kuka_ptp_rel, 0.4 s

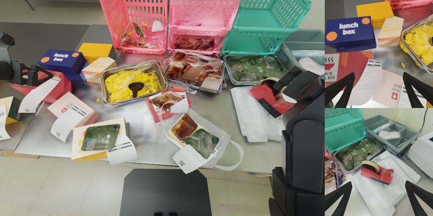R joints -3 18 -1 -129 20 -39 88, 455 -384 253, 63 -57 -53, -67 -74 0, 96. L joints 37 -80 -55 90 80 -5 -31, 557 471 199, 64 -18 -75, -26 -97 0, 85. Torso joints 38. Base. Camera 218 23 549, 49 0 -87, 1 -100 0

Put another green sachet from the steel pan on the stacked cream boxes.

END
